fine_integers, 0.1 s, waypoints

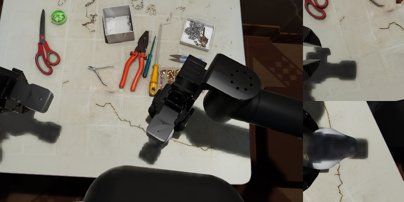R 271 -26 70, -23 12 -96, 45 89 1, 55. L 296 341 127, -1 1 -100, -95 31 1, 24. Camera 144 7 863, 22 1 -97, 5 -100 0
27054,-2647,7016,-6649,-28035,-966,5523,29596,34061,12714,-18469,25411,173,2420

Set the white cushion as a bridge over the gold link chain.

26786,-1334,6572,-5518,-28271,-808,4845,29572,34097,12693,-18526,25456,83,2442
